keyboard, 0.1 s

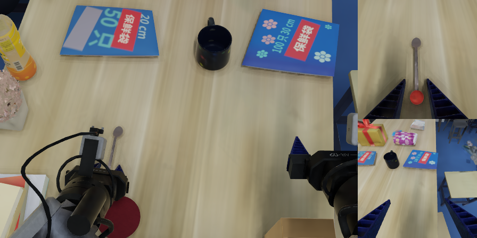R 249 643 276, 0 57 82, 100 1 0, 103. L -152 871 313, 10 71 70, 99 0 -14, 40. Camera 884, 0 90 44, 100 0 0

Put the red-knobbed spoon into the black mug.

L> x6
